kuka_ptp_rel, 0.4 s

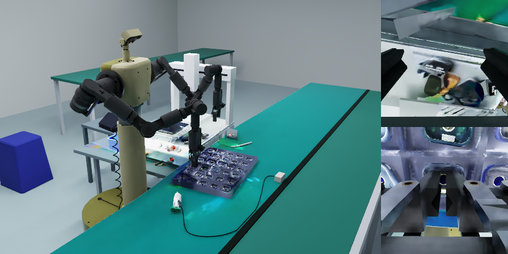R joints -39 100 55 -63 23 110 45, 435 -96 31, 0 0 -100, -10 -100 0, 5. L joints -126 -78 111 -112 -34 140 -38, 406 427 118, -1 0 -100, 1 -100 0, 78. Camera 984 -1679 859, -32 88 -34, 94 34 0

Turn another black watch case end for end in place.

R: GRIP(10.2)
